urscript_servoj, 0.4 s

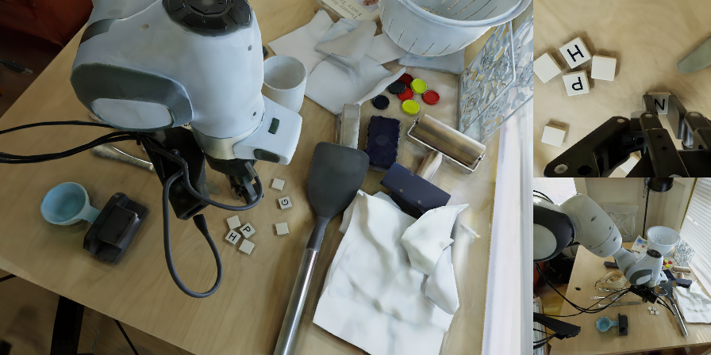R joints -2 43 -2 -105 1 148 -29, 636 -46 13, 0 0 -100, -43 90 0, 17. Camera 665 -298 537, 3 46 -89, 100 -7 0
servoj([-0.0376, 0.7454, -0.0398, -1.8284, 0.0259, 2.5838, -0.5119])
rq_move(206)

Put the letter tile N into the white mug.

servoj([-0.0205, 0.6217, -0.0360, -1.8304, 0.0196, 2.4500, -0.4875])
rq_move(255)
